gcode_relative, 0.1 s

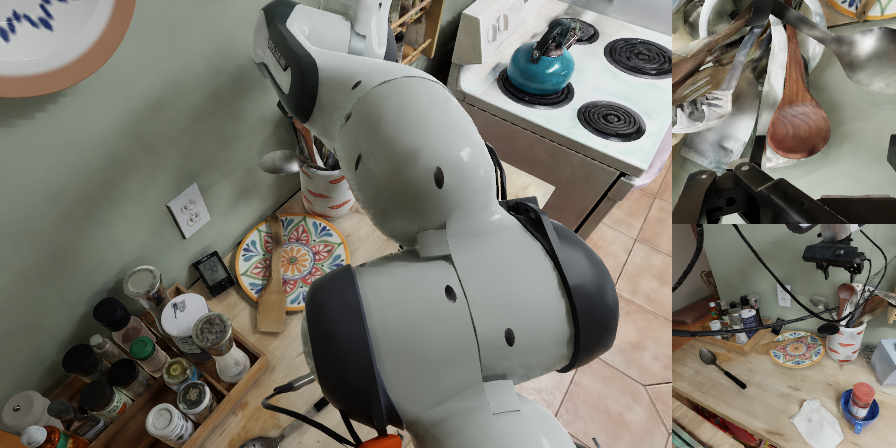R 646 -422 323, 43 -4 -90, 13 99 1, 88. Camera 149 54 866, 39 -44 -81, -75 -66 0

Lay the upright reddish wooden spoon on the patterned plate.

G91 G1 X4.6 Y-5.8 Z-4.5 A1.6 B0.5 C3.2 S83.2
